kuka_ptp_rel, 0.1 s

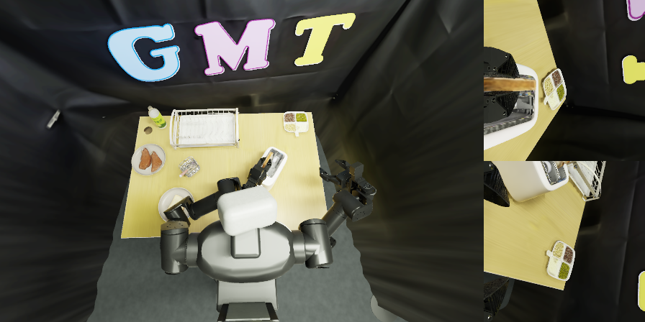R joints 3 -7 -46 -130 32 47 93, 383 -436 237, 76 32 -57, 39 -92 0, 92. L joints -23 21 -61 -120 45 35 45, 427 -137 199, 78 -50 -37, -54 -84 0, 10. Camera 35 6 1287, 34 0 -94, -3 -100 -1

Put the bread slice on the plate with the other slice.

L: PTP_REL {A1 -0.46, A2 -0.18, A3 0.61, A4 -1.29, A5 1.31, A6 1.63, A7 1.02}
L: GRIP(5.5)
